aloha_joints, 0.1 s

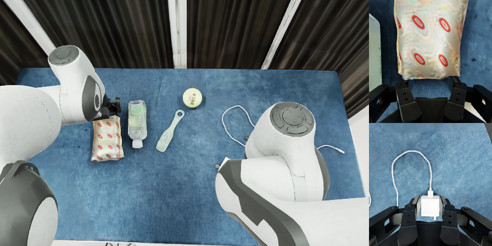R joints 33 -1 -27 -152 -1 151 83, 419 -206 118, -1 0 -100, -85 53 1, 32. L joints -11 38 11 -109 -12 146 133, 623 243 21, -1 0 -100, -16 99 0, 56. Camera 245 -43 843, 39 2 -92, 0 -100 -2
[-0.193, 0.670, 0.184, -1.900, -0.208, 2.543, 2.315, 0.66, 0.569, -0.016, -0.464, -2.652, -0.018, 2.631, 1.456, 0.37]

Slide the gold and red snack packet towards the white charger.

[-0.231, 0.591, 0.212, -2.054, -0.241, 2.621, 2.214, 0.66, 0.569, -0.016, -0.464, -2.652, -0.018, 2.631, 1.456, 0.38]
